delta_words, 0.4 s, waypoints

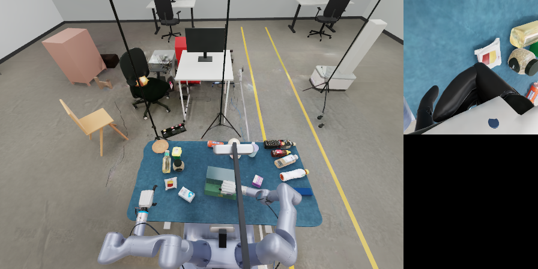R 157 1229 473, 2 100 4, -98 1 17, 83, tips -24 81 132, -36 151 142, -32 79 89, -45 82 71, -59 81 57. L -339 1118 396, 30 85 44, 4 -47 88, 100, tips -1 72 139, 12 159 143, 18 81 91, 33 83 75, 50 82 65. Camera 1285, -2 77 63, 100 3 0

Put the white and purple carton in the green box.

R down 12 tipaway 0 close 40t500500500i500500500
